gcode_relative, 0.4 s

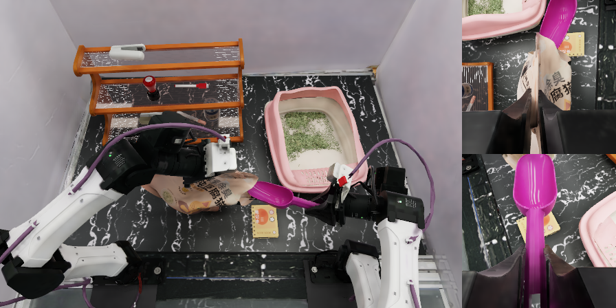R 124 -187 183, 32 88 -36, 92 -38 -11, 21. L 167 47 296, 21 -77 -61, -96 -5 -27, 6. Camera -166 10 934, 51 1 -86, 0 -100 -1

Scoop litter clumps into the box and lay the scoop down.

T1 G91 G1 X-2.1 Y-11.9 Z18.2 A-3.4 B0.2 C-5.6 S0.0
T2 G91 G1 X3.7 Y14.8 Z-0.4 A-2.5 B0.7 C2.1 S0.0
